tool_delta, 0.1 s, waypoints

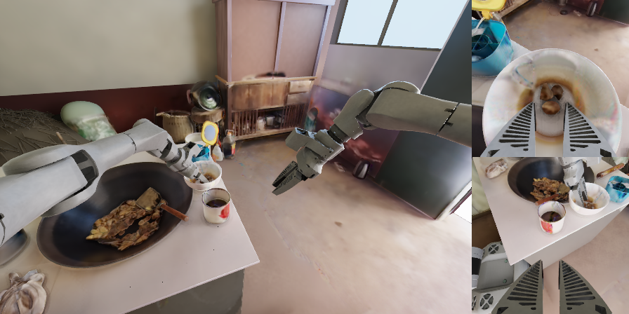R 146 435 483, -52 85 8, 16 0 99, 30. L -155 589 701, 30 85 43, 82 0 -57, 55. Base. Camera 621, 1 55 84, 100 -2 0

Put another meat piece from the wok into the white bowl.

R499499500500499501502 L517501439500500500501 B500500501
